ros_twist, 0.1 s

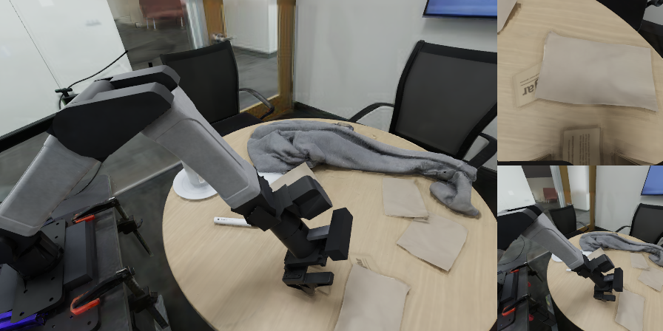R 452 -235 14, 37 -51 -78, -81 -59 1, 73. Camera 239 -413 535, 35 70 -62, 86 -50 -8

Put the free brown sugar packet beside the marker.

twist: {linear: {x: -0.004, y: 0.003, z: -0.007}, angular: {x: 0.00, y: 0.00, z: 0.00}}
gripper: {position: 0.072}
